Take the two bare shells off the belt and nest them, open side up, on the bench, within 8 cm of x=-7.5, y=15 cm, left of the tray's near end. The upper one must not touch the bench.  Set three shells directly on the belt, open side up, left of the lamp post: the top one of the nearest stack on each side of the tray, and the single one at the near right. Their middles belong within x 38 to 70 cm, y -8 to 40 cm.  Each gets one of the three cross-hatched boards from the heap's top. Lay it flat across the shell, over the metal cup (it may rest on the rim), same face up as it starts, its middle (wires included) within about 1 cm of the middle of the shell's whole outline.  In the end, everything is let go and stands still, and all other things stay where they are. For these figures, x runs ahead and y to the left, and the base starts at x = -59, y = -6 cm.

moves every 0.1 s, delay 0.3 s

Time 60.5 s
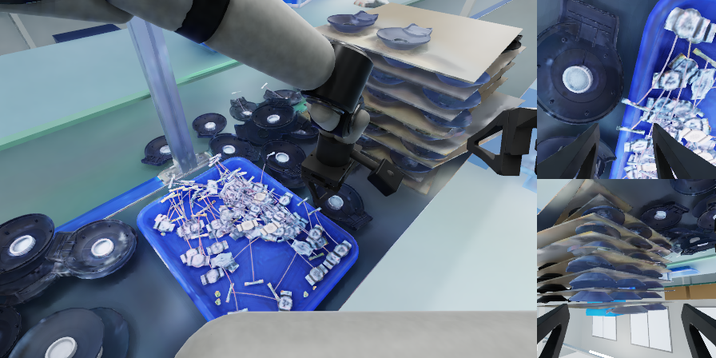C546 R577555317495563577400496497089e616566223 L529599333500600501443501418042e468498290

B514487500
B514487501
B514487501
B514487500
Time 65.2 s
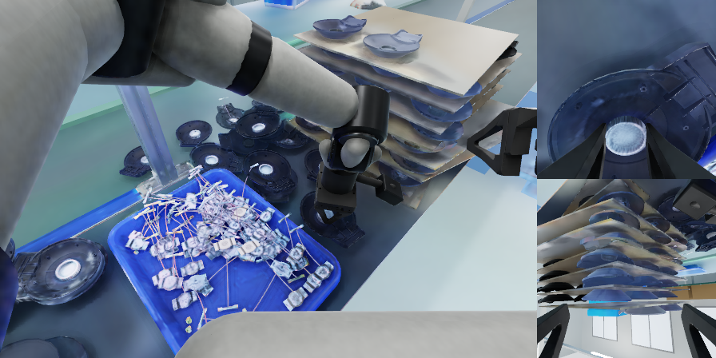C545 R574552317496563577400496498089e611564222 L530605329500600500477501403031e467507299

L463494498499497500500
L474497498e478497490
L475495499500498499500e478498489
L470496498499497499500
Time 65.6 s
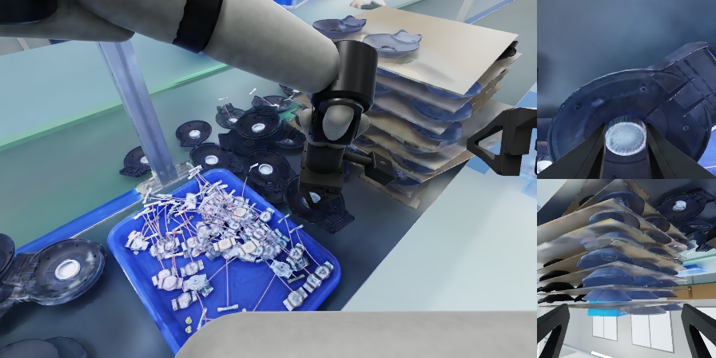C545 R574552317496563577400496498089e611564222 L518596329500600501482501402031e459499292

L463496498499496500500
L473497500
L476496498499499499500
L471496496499499499500
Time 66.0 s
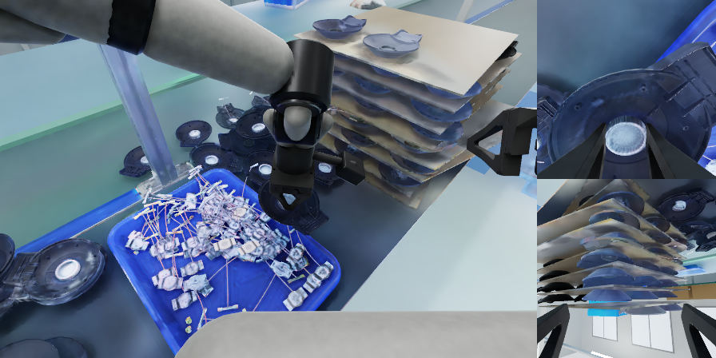C545 R574552317496563577400496498089e612564222 L504596329499600501487501401031e449497287

L461496498499497500500
L474496500
L477496498500498500500
L472496496499498499500
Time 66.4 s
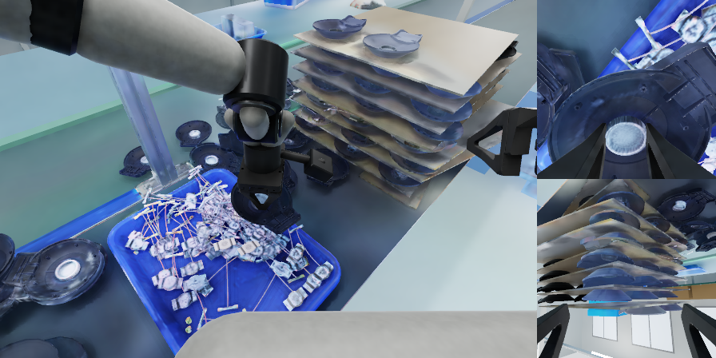C545 R580553320493563577400496494089e621564227 L498595329499600501493501400031e450495279

L462496497499497500500e479500475
L473496500
L476498497499498499500
L472498495499499499500
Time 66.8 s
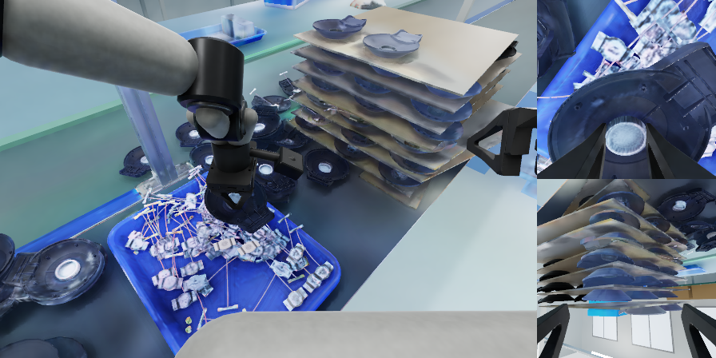C545 R580553320493563577400496494089e621564227 L486594329499600501497501400031e445494271

L462496497499497500500
L475495499
L475496499500498500500
L469497498500498500500
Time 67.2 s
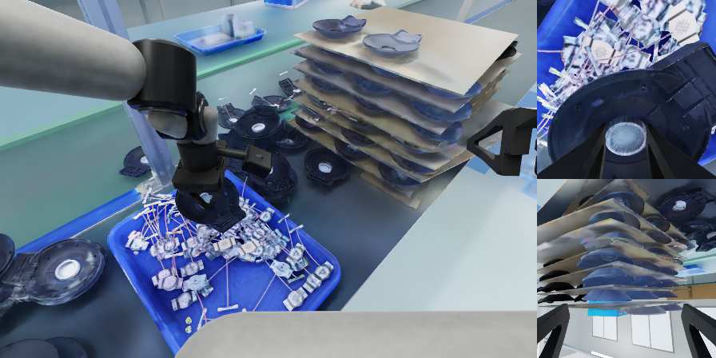C545 R580553320493563577400496494089e621564227 L475593327499600500500500400031e440495264

L461496498500496500500
L473496499
L476496498499498499500
L470496498
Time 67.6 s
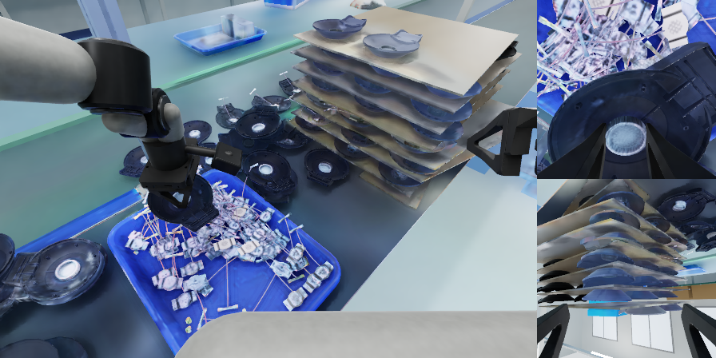C545 R580553320493563577400496494089e621564227 L465593327499600501503501400031e437495257

L460496498499497500500
L473497497
L476497498500498500500e492506488
L470497498500498500500e491507487
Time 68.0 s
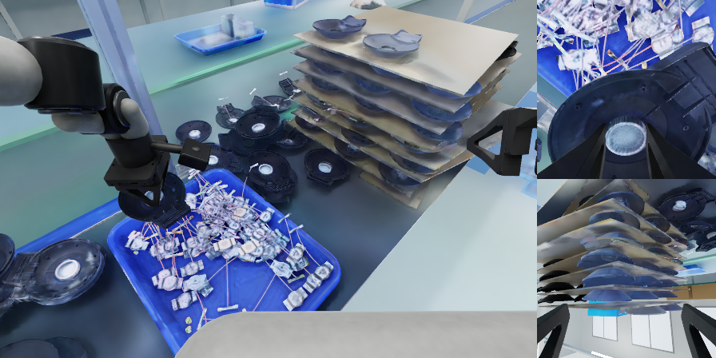C545 R580553320493563577400496494089e621564227 L450591326499600501507501400031e434496250

L462498497499497499500
L474499497
L475500498499498500500
L471500498499498500500
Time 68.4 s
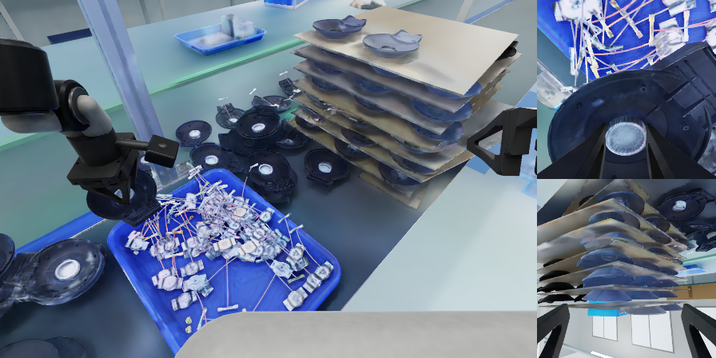C545 R580553320493563577400496494089e621564227 L440590326499600502510502401031e432497246

L463499498499497500500
L474499498
L476499499499499499500
L472499501499499499500
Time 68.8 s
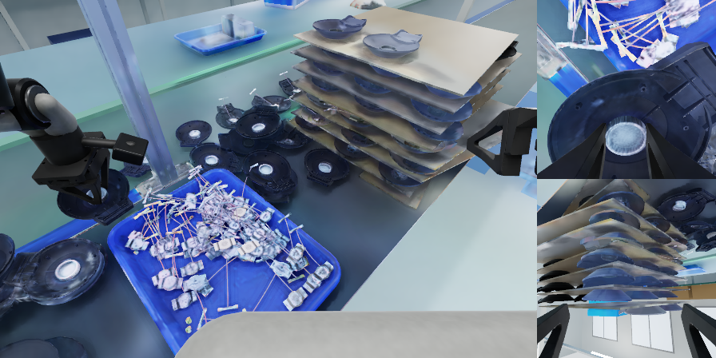C545 R580553320493563577400496494089e621564227 L426590325499600501515502401031e431499244

L463499501499497500500
L475500498
L476501499498499500500
L472500501499499500500
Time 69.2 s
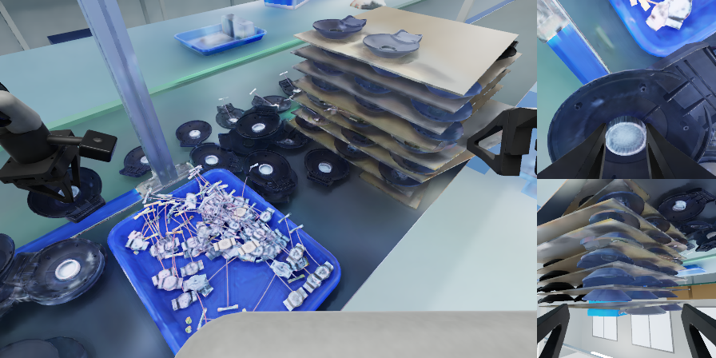C545 R580553320493563577400496494089e621564227 L416589326500600502518502402031e430500244

L463500501499497500500
L477501500
L477502501498499500500
L474502503499500499500
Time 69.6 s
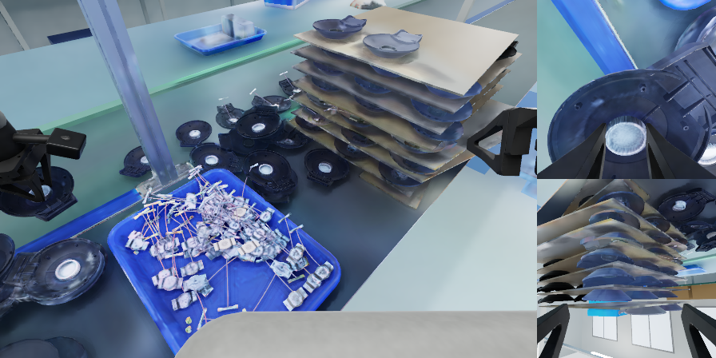C545 R580553320493563577400496494089e621564227 L404589326499600502522502402031e429501246

L465501503499498500500e494510514
L477503499
L477505497497499499500
L469504498498498499500
